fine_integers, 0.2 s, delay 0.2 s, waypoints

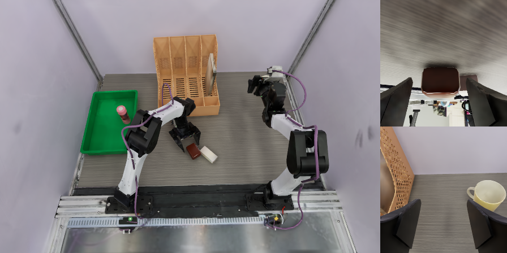R 509 -289 226, 100 6 -6, 5 -99 -9, 69. L 272 35 26, -28 -16 -95, 50 -86 -1, 75. Camera -168 37 972, 50 0 -86, -2 -100 -1
50861,-28932,22626,-22146,307,-20832,6877,27223,3494,2592,29173,7907,-4900,7453

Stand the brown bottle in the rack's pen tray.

50901,-28989,22634,-22184,281,-20822,6990,27193,3501,2129,29264,7903,-4882,1011
